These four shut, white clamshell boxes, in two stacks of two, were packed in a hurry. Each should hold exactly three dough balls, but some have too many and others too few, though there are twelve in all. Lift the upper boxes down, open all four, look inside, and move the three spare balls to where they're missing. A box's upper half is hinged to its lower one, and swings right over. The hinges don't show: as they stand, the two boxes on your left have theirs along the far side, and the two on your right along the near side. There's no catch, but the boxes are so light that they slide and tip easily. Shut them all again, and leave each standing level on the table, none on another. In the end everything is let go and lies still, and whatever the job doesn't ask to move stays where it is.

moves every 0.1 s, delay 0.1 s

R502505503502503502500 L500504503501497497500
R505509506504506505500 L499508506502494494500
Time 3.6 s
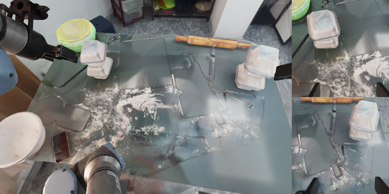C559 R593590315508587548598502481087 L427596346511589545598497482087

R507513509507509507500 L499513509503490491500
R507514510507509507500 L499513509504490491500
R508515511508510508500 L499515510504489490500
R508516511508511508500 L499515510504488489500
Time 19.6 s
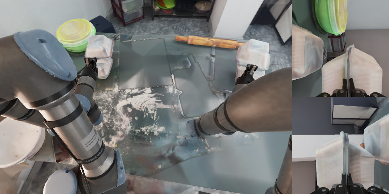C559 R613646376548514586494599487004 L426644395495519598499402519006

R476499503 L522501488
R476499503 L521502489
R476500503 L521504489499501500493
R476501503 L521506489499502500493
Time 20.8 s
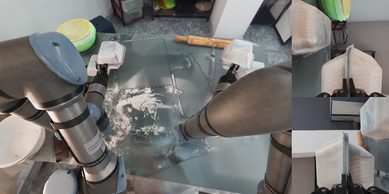C559 R596647379547515587493599487004 L440648387501521598501402521006

R477507504498497501496 L515516493497507501493
R476508504498497501496 L514517493497507501493
R476509504498497501496 L513518493497507500493
R476509503498498501496 L513519493497507500493
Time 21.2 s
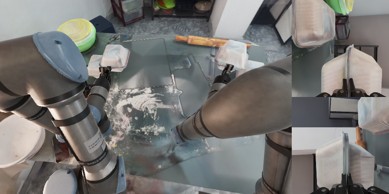C559 R590648380546516588493599486004 L444651385506523597503403523006

R477510503498498501496 L513519494497508500493
R478509503 L512518494498507501493
R479510503498497500496 L511518495498508501493
R479511503498497500496 L510518495498508501493
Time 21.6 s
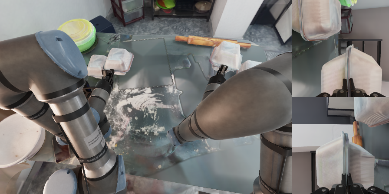C559 R585651381544518588492598484004 L447655384512526596504403525006

R479512503497496501496 L509519495497508501493
R478512503497496501496 L509520495497508501493
R478513503497496501496 L508520495497508501493
R478513503497496501496 L508520495497508500494
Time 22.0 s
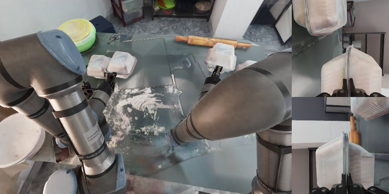C559 R580653382541520589492598482004 L449660382518528594507404527006

R478514503497496501496 L508520495497508500494
R479513503497497501496 L508519496497507500494
R480513503497497501496 L508520496497507500494
R480514503497496501496 L509521496497507501494
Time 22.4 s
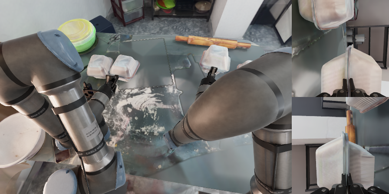C559 R575656383538522590492597479004 L451664381524530592509405529006

R480514503497496501496 L509522496497507501494
R480515503497496501496 L509523495498507501494
R480515503497496501496 L509523495498507501494
R479515503497496501496 L508523496498507501494
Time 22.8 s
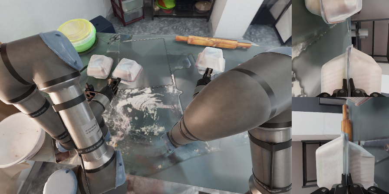C559 R570660383535525590492597477004 L454670380529533590511405531006

R479515503498496501496 L508523496498507500494
R480515503498496501496 L508522496498506500494
R482516503498496501496 L506518497498505500494
R484518502498496501496 L504513498499503500494
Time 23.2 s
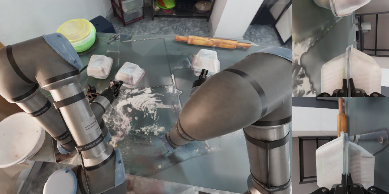C559 R566663384532527591492596474004 L455675379534534588514406532006

R486518502498497501496 L502509499
R488518502498497501496 L501506500
R489518502498497501496 L500504500
R490516501498497501496 L500504500
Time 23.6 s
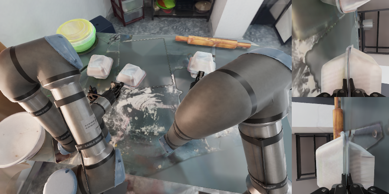C559 R562668385529529591492596472004 L456677378536535587514406532006

R491515501498497501496 L500503501
R492514501498498501496 L500503501
R493512501 L500503501
R493511501499498501496 L500503500
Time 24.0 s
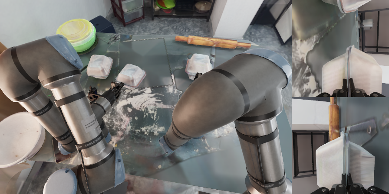C559 R560671385527531591492595470004 L456678379536535587514406532006

R494510501 L500502500
R494509501
R495507501499498501496
R496507501 L499501499500500500518
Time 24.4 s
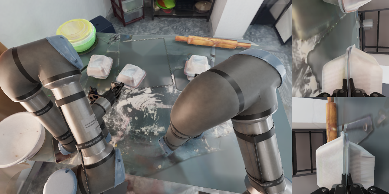C559 R559674385526531591492595470004 L456679379536535587514406532006

R498506500 L499502499500500500518
R499506500 L499502499500500500518
R500506500 L499502498500500500518
R500505500 L499500498500500500508
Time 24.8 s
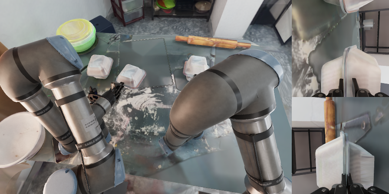C559 R558675385525532591491595469004 L456679378536535587514406532020

R500505499500500500521 L499500498500500500525
R499504498500500499521 L499501497500500500525
R499504498500500499521 L499501497500500500525
R499503497500500499540 L500502498499500501540
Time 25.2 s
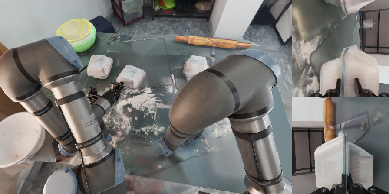C559 R558676385525532591491595469011 L456679378536535587514406532032

R499502497500500500533 L500502499499500501529
R499502496500500500525 L500502500498500501519
R499503497499500500540 L501503500498500501537
R500503498498500500529 L501502500498500502524
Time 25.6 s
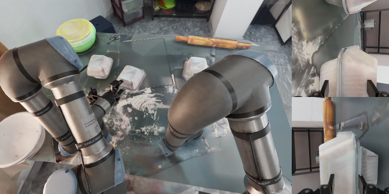C559 R558677385525532591492595469045 L455680378535536586515407533066

R500504500498500501519 L501502500498500502519
R500504500497500501537 L501501500498500501518
R500503501498500501524
R501502501498500501519
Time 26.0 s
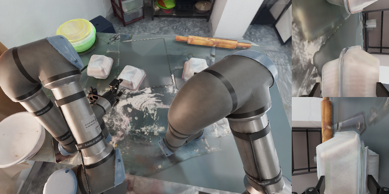C559 R558678384525534591491594467069 L456681378535538586516407534087

R500501501498500501519
hold
hold
hold
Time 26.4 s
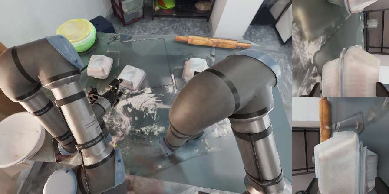C559 R558679385524535590491594466088 L456681378535539585516408535087

hold
hold
hold
hold
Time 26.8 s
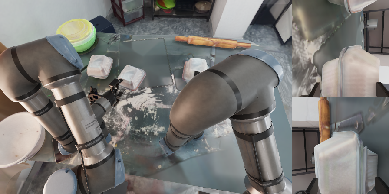C559 R558678385524536590490593465088 L456681378535538585516408535087

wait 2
R501499495500498499500 L498497496
R502498490500496499500 L496494491
R502497485499494499500 L494490487499500501500
R502496482499493500500 L493487484
R502495481499492500500 L493486483498499501500
R503495485499491500500 L495484487
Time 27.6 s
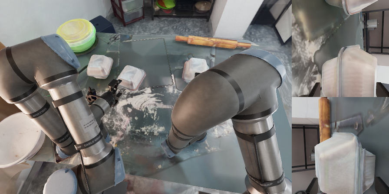C559 R558678381521536591492593465088 L455679375535539585516408535087

R505494490499491500500 L497481492497499500500
R506494494499490500500 L499479496497498500500
R507494496499490500500 L500477499496498501500
R508494498499490500500 L501476500496498501500
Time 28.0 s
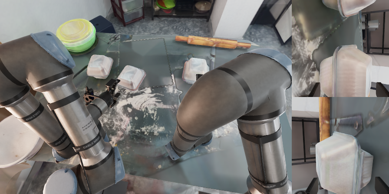C559 R559677379514537592495593463088 L454674373534541585516409537087

R508493498499490500500 L501476501496498501500
R507494499499491500500 L501480501497499501500
R507494499499491500500 L501480501497499500500
R507494499499491499500 L501480501497499500500
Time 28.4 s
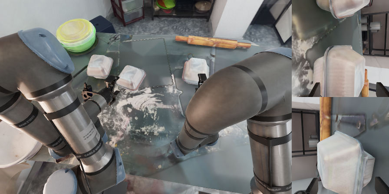C559 R561675378506538592498592462088 L454669373532544584517410540087

R507494499499490499500 L502478501497499500500
R508494499499490499500 L502477501497498501500
R508495499498490500500 L502476501496498501500
R508494499498490500500 L501476502496498501500
